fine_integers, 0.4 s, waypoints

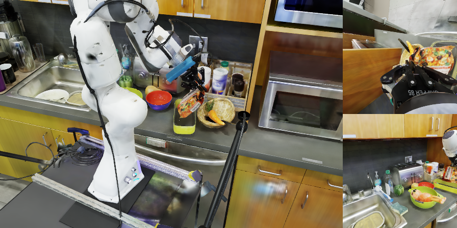R 429 -171 212, 14 -65 -74, -27 70 -66, 7. Camera -635 -503 897, 73 34 -60, 42 -91 0
42889,-17100,21202,-4788,28611,-11107,698

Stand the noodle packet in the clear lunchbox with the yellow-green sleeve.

42213,-15263,19053,-4338,27792,-12326,0
